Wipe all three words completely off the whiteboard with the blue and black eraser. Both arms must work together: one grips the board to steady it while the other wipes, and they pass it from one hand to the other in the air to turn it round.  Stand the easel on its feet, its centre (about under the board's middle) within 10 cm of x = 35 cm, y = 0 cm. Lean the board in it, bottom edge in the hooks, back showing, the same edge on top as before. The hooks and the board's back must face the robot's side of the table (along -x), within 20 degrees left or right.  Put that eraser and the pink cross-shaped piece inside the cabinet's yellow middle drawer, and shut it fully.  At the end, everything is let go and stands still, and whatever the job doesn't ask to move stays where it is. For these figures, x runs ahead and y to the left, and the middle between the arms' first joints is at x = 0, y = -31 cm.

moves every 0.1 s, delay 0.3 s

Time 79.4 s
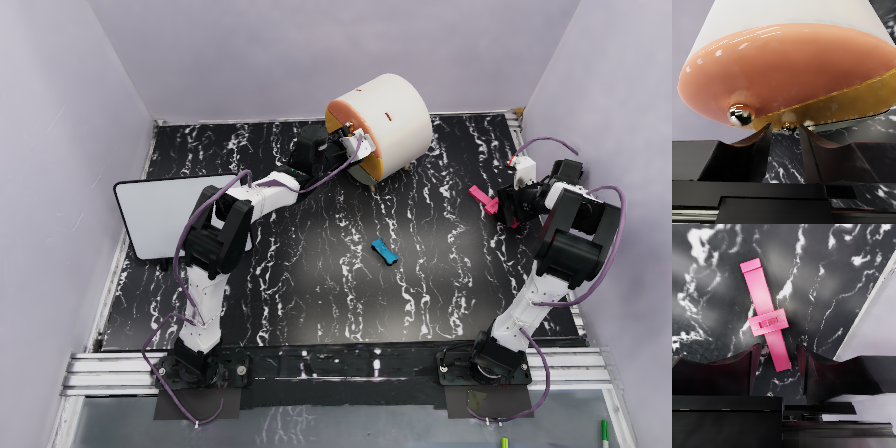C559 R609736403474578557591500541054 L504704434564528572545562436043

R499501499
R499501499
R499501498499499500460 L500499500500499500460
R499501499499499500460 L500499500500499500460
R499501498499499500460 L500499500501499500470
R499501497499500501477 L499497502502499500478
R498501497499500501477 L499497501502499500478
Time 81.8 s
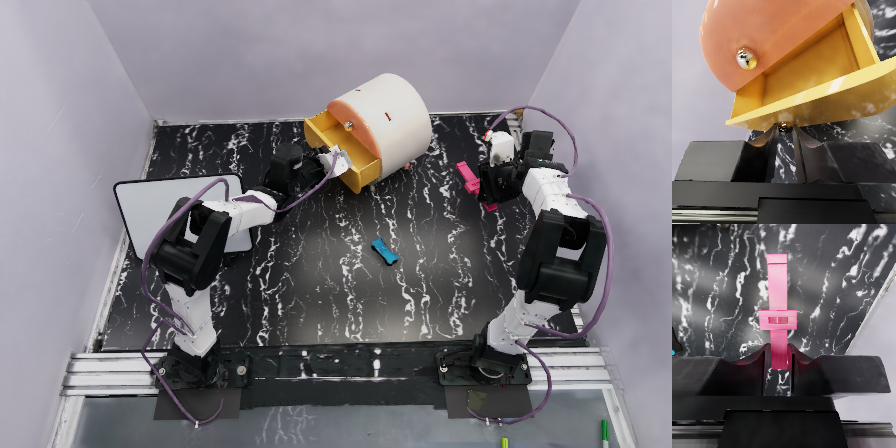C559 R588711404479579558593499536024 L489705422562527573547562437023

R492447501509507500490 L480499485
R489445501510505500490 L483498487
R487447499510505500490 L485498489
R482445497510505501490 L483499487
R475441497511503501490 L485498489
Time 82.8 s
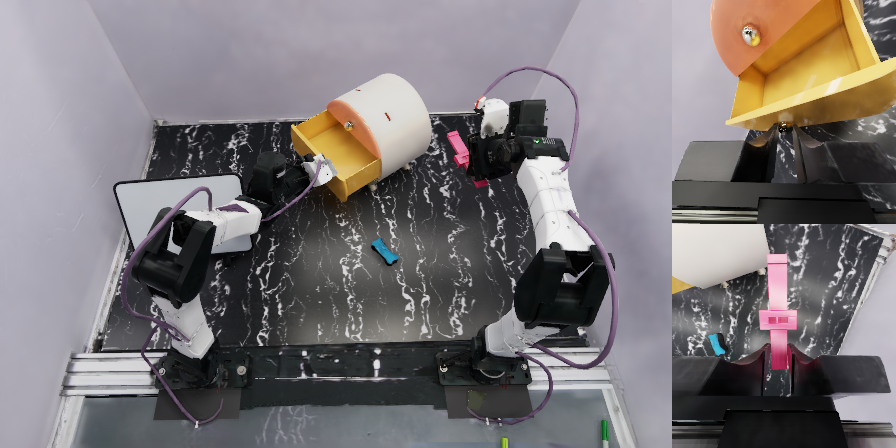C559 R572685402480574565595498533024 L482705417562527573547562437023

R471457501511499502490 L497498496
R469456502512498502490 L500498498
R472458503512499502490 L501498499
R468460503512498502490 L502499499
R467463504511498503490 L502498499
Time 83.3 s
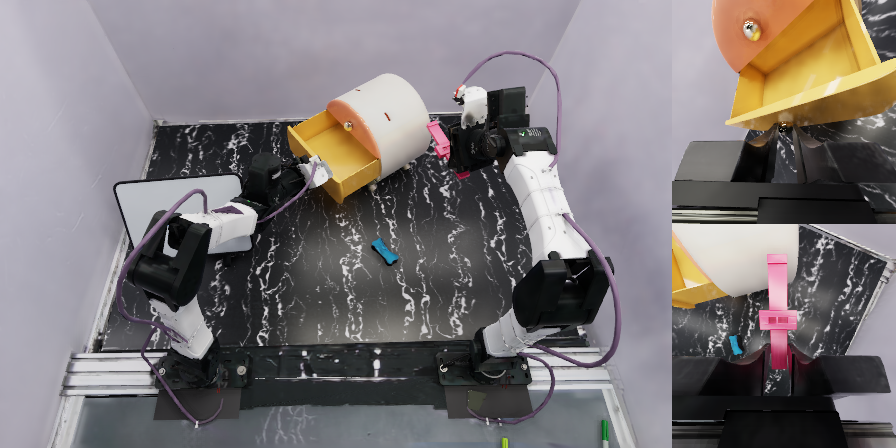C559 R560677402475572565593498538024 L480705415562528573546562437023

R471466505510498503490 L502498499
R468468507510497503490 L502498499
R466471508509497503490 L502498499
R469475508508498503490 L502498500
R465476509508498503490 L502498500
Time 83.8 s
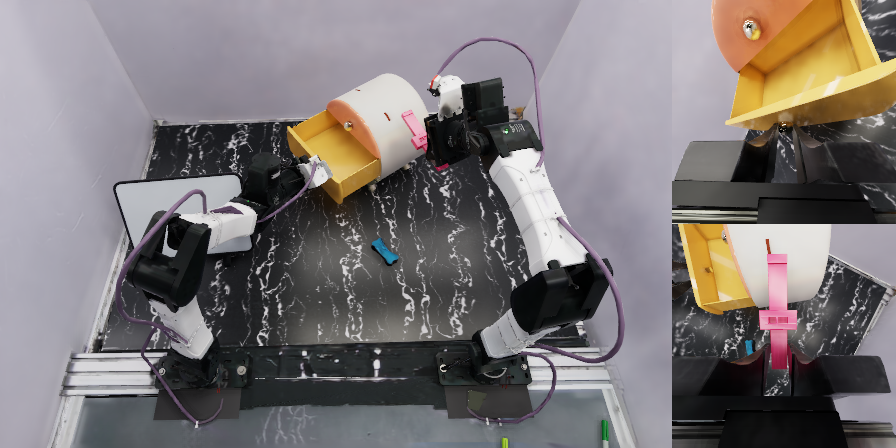C559 R545669401468567567589497546024 L480705415562528573546562436023

R464476509509498504490 L502499500
R468477510509498504490 L502499500
R465479511509498504490 L502499500
R462478514509498505490 L502499500
R466478516509499505490 L502499500
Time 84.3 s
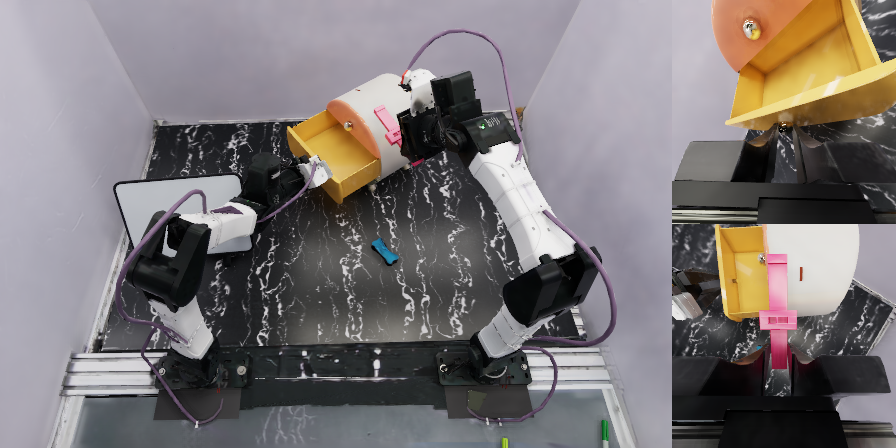C559 R530667401462566565585496553024 L480705415562528573546562436023

R463481518509499505490 L502499500
R462484519509499505490 L502499500
R466483519510500505490 L502499500
R467487522509501505490 L502499500
R471488524509502506490
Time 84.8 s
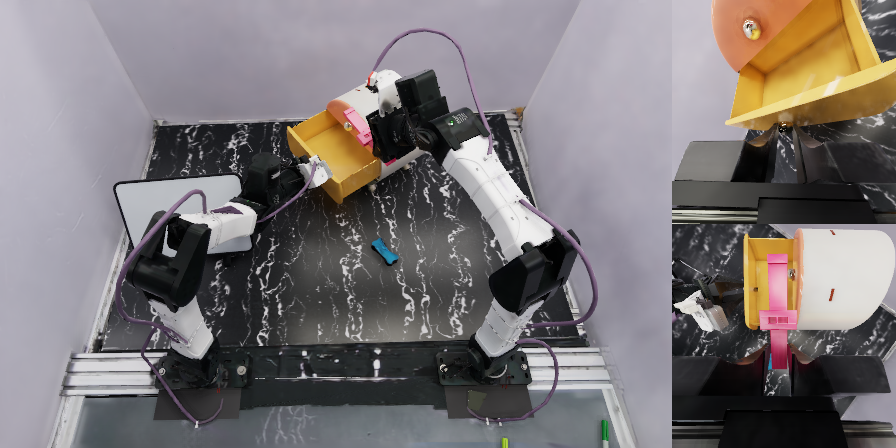C559 R516668402458567562581497559024 L480705415562528573546562436023

R473487526510502506490
R479486524510502506490
R482484521509502506490
R484480520510503506490
R486478520510503507490
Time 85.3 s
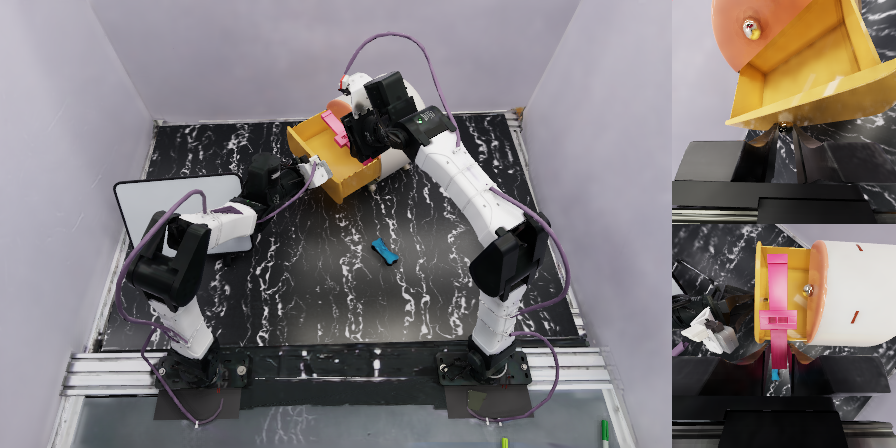C559 R505675407457568559579496562024 L480705415562528573546562436023

R487480518509503506490
R488480517509503506490
R489480517509503506490
R489481516509502506490
R490480516509502506490
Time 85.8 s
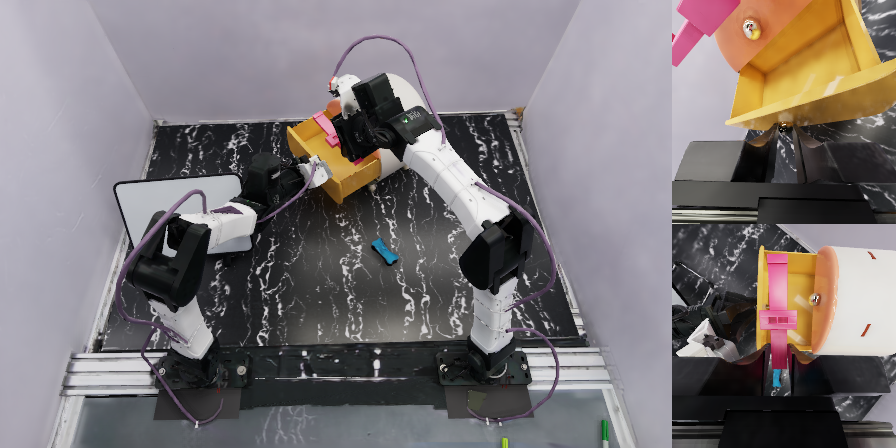C559 R501676410456568560579496562024 L480705415562528573546562436023

R491478516509503506490
R493476514509503506490
R494475513509503506490
R495475511509503506490
R496476511509503506490
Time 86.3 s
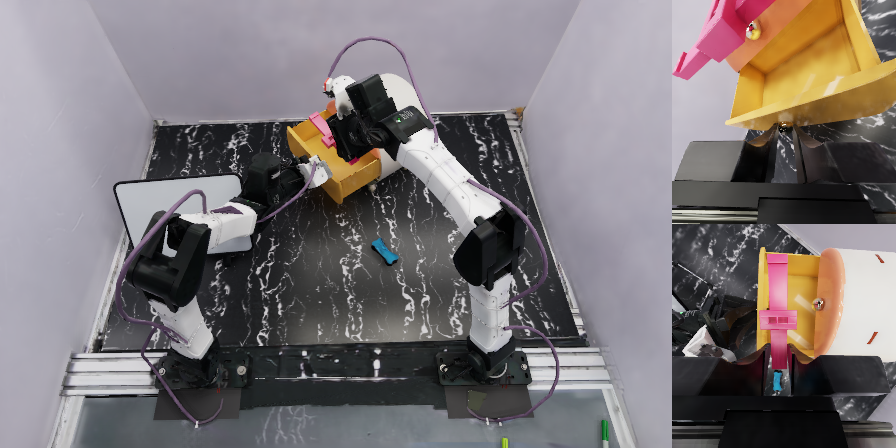C559 R499678411457568559578496562024 L480705415562528573546562436023

R496476511509502506490
R496478511508502506490
R497480508507501505490
R499484505505501504490
R500489502503500502490
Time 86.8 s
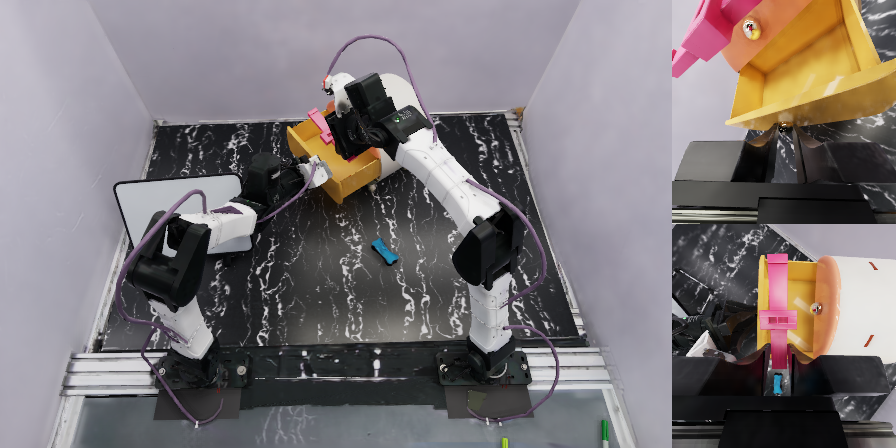C559 R498676413456565562579496561024 L480705415562528573546562436023

R501493499
R502495497
R502496497
R502496497
R501497497
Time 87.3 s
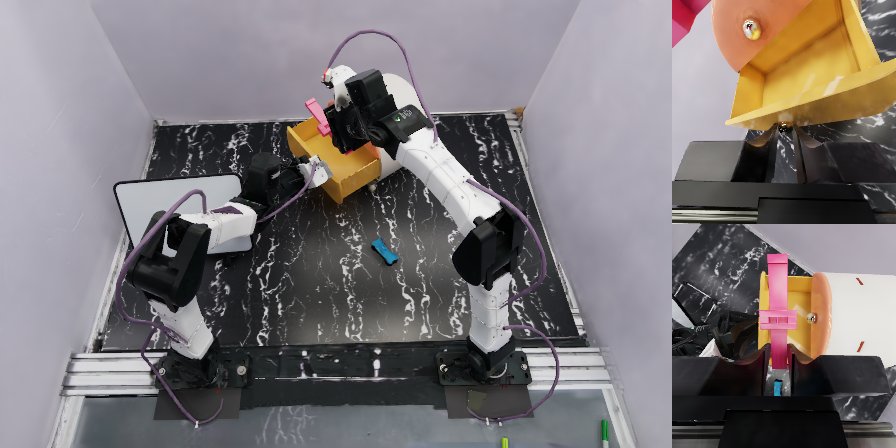C559 R497673414454561565580496560024 L480705415562528573546562436023

R501497497
R501499498
R501501498
R500503499
R500503499
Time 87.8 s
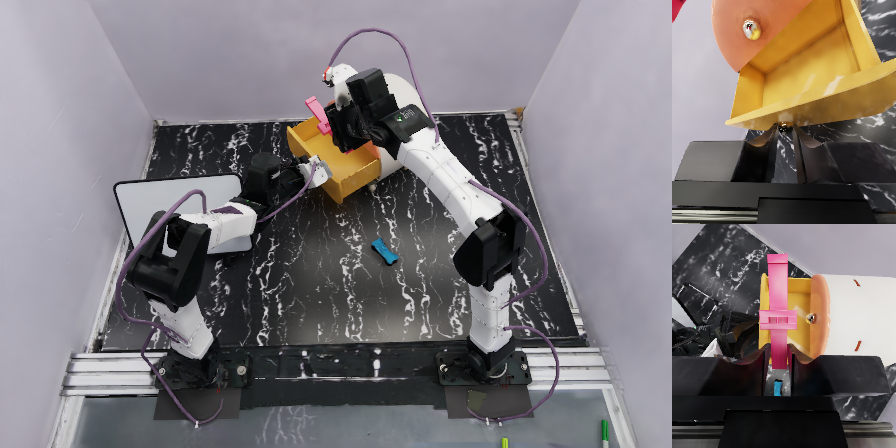C559 R497671414454560566580496560024 L480705415562528573546562436023

R500503499
R501503499
R501503499
R501503499
R501503500
R500502500
R500515503497501498490
R499528507495501496490
R499541512493501494490
R498555515490501493490
R497567518488501491490
R498569519487501491490
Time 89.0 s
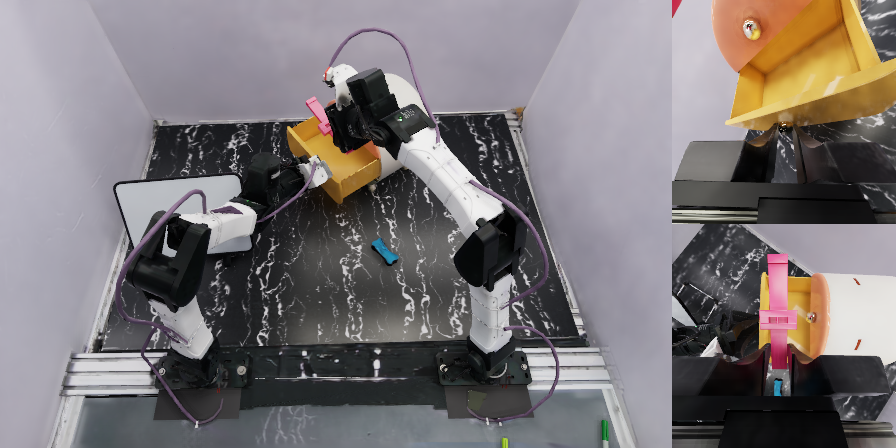C559 R497672414454561565580496560024 L480705415563528573546562436023

R500564520488501491490
R502558520490501492490
R503554518491500493490
R503553514492500493490
R503546510494500494490
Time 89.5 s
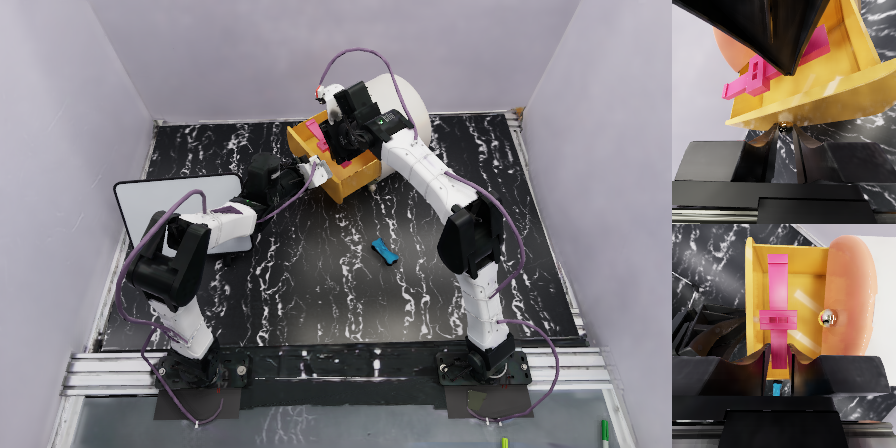C559 R495693419461573556580496560024 L480705415563528573546562436023

R503540507495500496490
R503529506497500497490
R503525505498500498490
R503525505497500498514
R504526504497500497514
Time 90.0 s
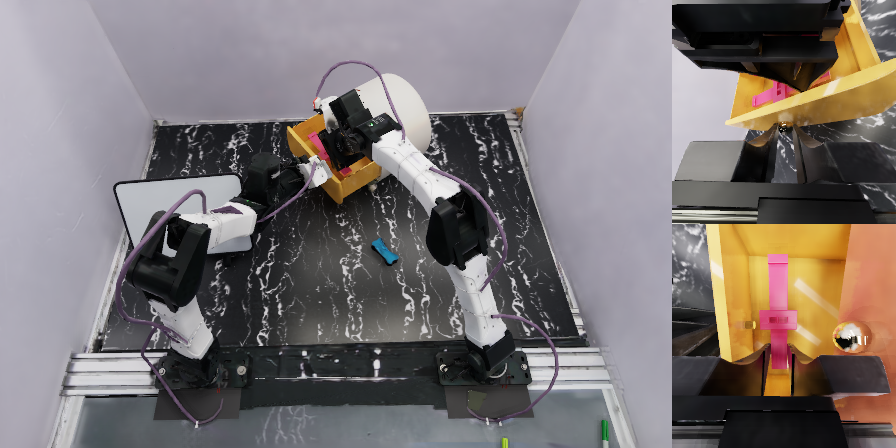C559 R495703421464577553580496560024 L480705415563528573546562436023

R504524504497500497513
R504524504497500497500
R504524503497501497500
R504522501496501498500
R503515500497500498500
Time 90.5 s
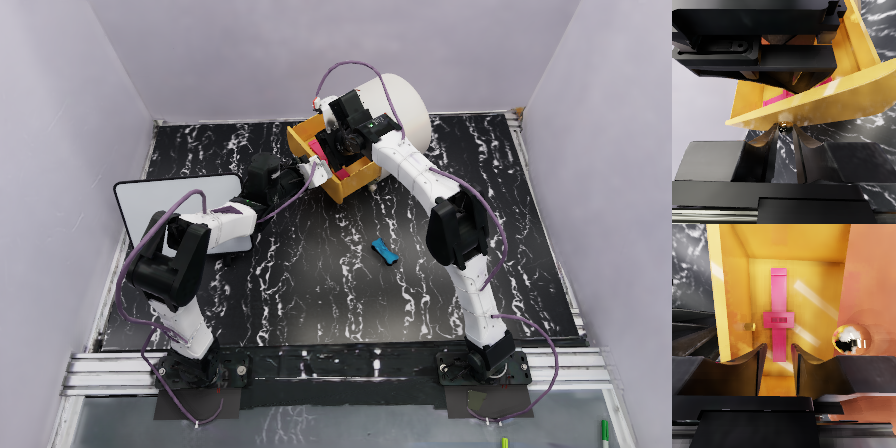C559 R495703422464577553580496560037 L480705415563528573546562436023

R501489497502500501500
R501470494505501504500
R501452490507501506500
R501431487510501508500
R500413485514500510500
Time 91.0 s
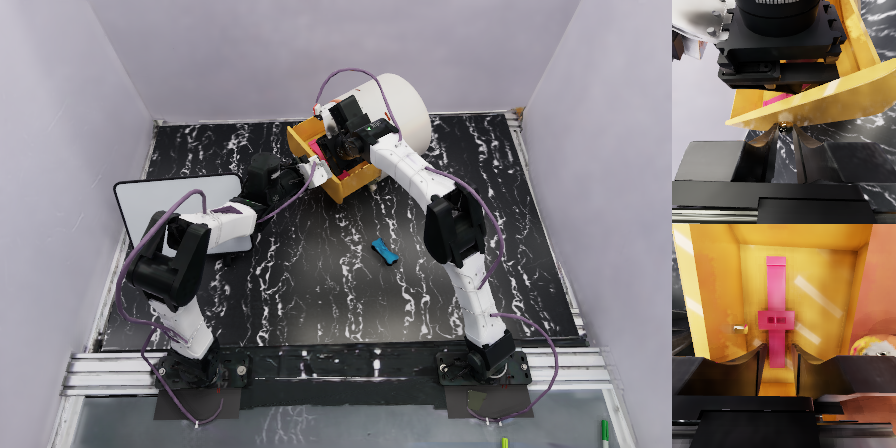C559 R496710422465579550579496561037 L480705415563528573546562436023

R499424486512500509500
R499427483511500509500
R498432482510500508500
R498430479510500509500
R505434469508500508500
